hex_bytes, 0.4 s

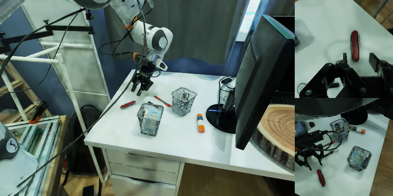R -62 427 674, -47 80 -37, -63 0 78, 49. Camera 500, 0 57 82, 100 0 0

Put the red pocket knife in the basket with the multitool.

7FF7FE809800800800723
